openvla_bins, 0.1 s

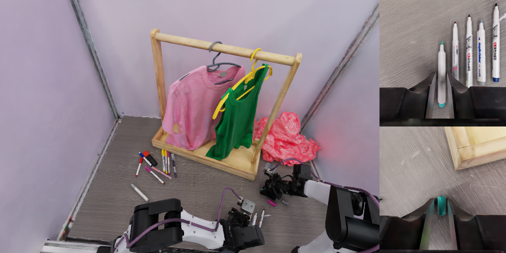R 344 296 889, -63 11 77, 59 -57 57, 22. L 188 401 785, 36 -3 93, 87 36 -32, 20. Camera 864, 1 -69 -73

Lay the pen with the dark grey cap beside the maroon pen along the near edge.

128 122 124 134 129 127 62 130 123 123 128 131 125 77
